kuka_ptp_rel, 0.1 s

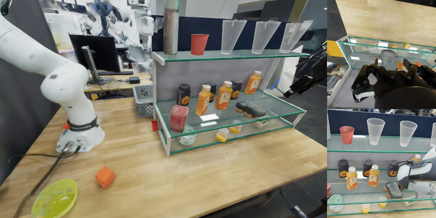R joints 5 -11 -17 -151 9 159 -28, 494 -93 304, 34 3 -94, -12 99 -1, 89. Camera 180 577 537, 80 -25 -55, -28 -96 3

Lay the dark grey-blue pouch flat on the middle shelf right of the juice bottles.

PTP_REL {A1 1.15, A2 0.93, A3 -0.48, A4 0.08, A5 2.76, A6 1.21, A7 -1.85}
